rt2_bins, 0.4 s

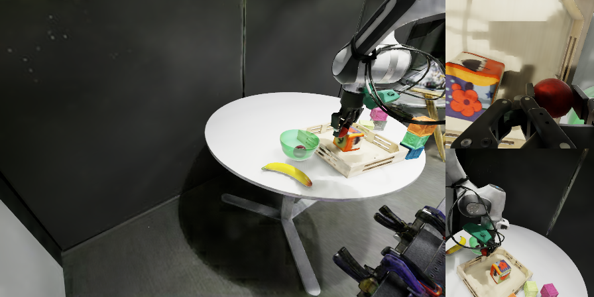R 529 -231 119, 4 1 -100, 13 99 1, 45. Camera 198 525 542, 69 -46 -56, -57 -82 -4

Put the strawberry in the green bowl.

0 156 153 132 128 123 165 181
